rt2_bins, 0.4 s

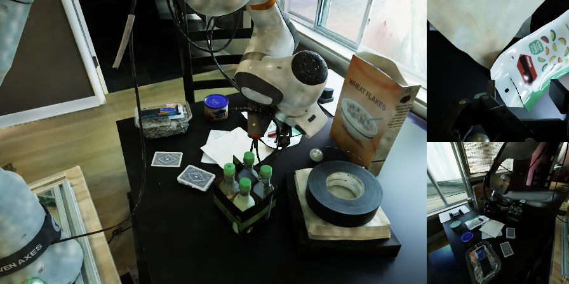R 651 84 84, 28 45 -85, 47 71 53, 66. Camera 158 -402 621, 37 66 -65, 86 -52 -3

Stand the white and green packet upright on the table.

0 128 128 128 128 128 128 63
